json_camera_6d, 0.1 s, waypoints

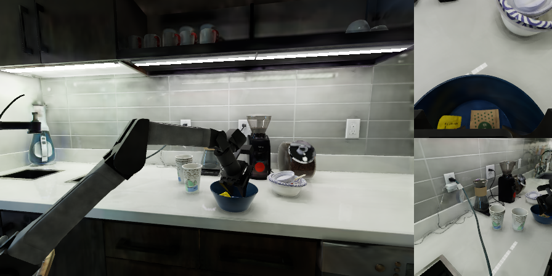R 113 209 625, 46 73 51, 73 2 -69, 51. Camera 315, -1 -99 -11
{"arm": {"position": [0.113, 0.209, 0.625], "rotation": [0.513, -0.683, 0.520, 0.727, 0.025, -0.686], "gripper": 0.051}}

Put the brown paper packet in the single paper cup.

{"arm": {"position": [0.117, 0.221, 0.631], "rotation": [0.504, -0.696, 0.512, 0.727, 0.023, -0.686], "gripper": 0.052}}
